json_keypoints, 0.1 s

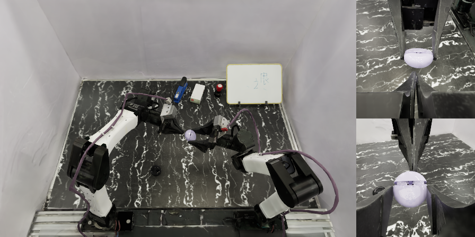R 291 -35 193, 26 96 12, 97 -26 1, 50. L 307 12 199, -23 -94 -25, -97 23 1, 0. Camera -123 31 975, 53 -1 -84, -1 -100 0
{"right": {"points": [260.1, -150.5, 178.9, 257.3, -26.4, 192.6, 324.5, -44.4, 193.3]}, "left": {"points": [334.1, 125.3, 228.8, 297.3, 14.6, 198.8, 316.7, 10.0, 198.5]}}

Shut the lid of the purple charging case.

{"right": {"points": [260.1, -150.5, 178.9, 262.6, -27.8, 192.6, 318.9, -42.9, 193.2]}, "left": {"points": [333.9, 133.1, 247.8, 295.9, 22.3, 220.0, 315.3, 17.3, 220.3]}}
